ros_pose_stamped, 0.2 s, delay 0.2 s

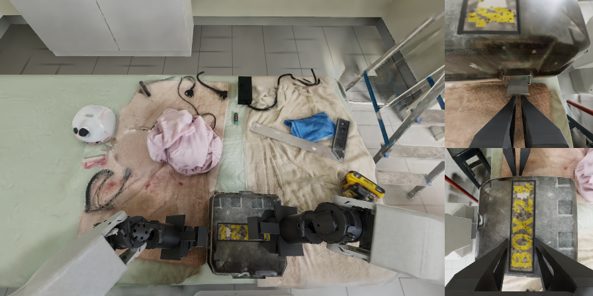R 386 5 99, 1 48 -88, 100 1 1, 45. L 378 177 24, -1 -59 -81, -100 4 -2, 9. Camera 328 111 678, 46 -1 -89, 0 -100 1
right_pose: {position: {x: 0.3858, y: 0.0047, z: 0.0994}, orientation: {x: -0.681, y: -0.689, z: -0.179, w: 0.173}}
right_gripper: {position: 0.0450}
left_pose: {position: {x: 0.3781, y: 0.1773, z: 0.0236}, orientation: {x: 0.657, y: -0.688, z: 0.220, w: 0.218}}
left_gripper: {position: 0.0091}

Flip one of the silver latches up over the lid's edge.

right_pose: {position: {x: 0.3817, y: -0.0115, z: 0.0746}, orientation: {x: -0.694, y: -0.685, z: -0.159, w: 0.154}}
right_gripper: {position: 0.0458}
left_pose: {position: {x: 0.3772, y: 0.1626, z: 0.0502}, orientation: {x: 0.655, y: -0.687, z: 0.224, w: 0.220}}
left_gripper: {position: 0.0097}
